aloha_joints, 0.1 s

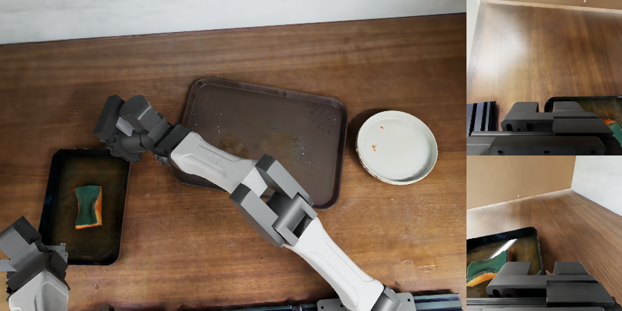R joints 47 149 118 -2 -26 -10, 402 277 32, 19 85 -48, 96 -27 -10, 8. L joints 37 62 22 -22 -21 -44, 152 399 31, 15 55 -82, 99 -11 11, 3. Camera 37 10 884, 36 -1 -93, -8 -100 -2
[0.640, 1.075, 0.390, -0.384, -0.359, -0.767, 0.04, 0.814, 2.608, 2.066, -0.032, -0.460, -0.167, 0.10]

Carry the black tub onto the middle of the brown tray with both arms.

[0.652, 1.038, 0.420, -0.447, -0.351, -0.742, 0.00, 0.817, 2.569, 2.072, -0.096, -0.460, -0.177, 0.00]
